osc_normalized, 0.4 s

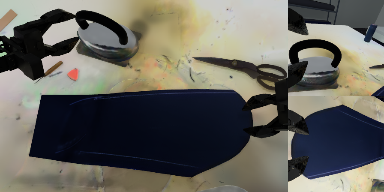R 379 -162 41, 2 64 -77, 100 -2 0, 51. L 607 304 172, 61 -62 -49, -54 13 -83, 62. Camera 157 -3 849, 34 14 -93, 4 -99 -14

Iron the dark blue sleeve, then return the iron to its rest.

[0.000, 0.000, 0.000, 0.000, 0.000, 0.000, -0.08, 0.021, -0.064, 0.053, 0.050, -0.105, -0.082, -0.34]
